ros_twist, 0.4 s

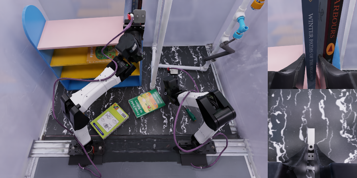R 382 -195 52, 85 -14 -52, -11 -99 9, 12. L 425 35 501, 97 4 25, 6 -99 -10, 24. Camera -181 18 963, 51 2 -86, 0 -100 -3

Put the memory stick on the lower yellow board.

right_twist: {linear: {x: -0.164, y: 0.169, z: 0.079}, angular: {x: -0.13, y: -0.40, z: 0.20}}
right_gripper: {position: 0.000}
left_twist: {linear: {x: -0.105, y: -0.009, z: -0.001}, angular: {x: 0.00, y: -0.01, z: -0.02}}
left_gripper: {position: 0.024}
